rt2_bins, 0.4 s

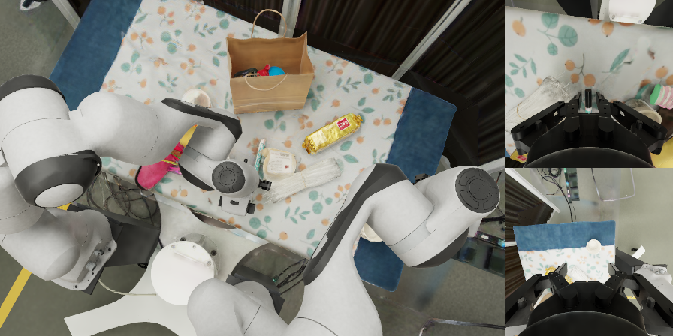R 356 -472 295, 0 0 -100, -100 3 0, 85. L 323 -122 24, 18 -8 -98, -15 98 -11, 31. Camera 149 -208 1248, 17 8 -98, 40 -92 -1

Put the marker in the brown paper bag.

0 128 128 128 128 128 128 0 128 128 127 128 128 128 255
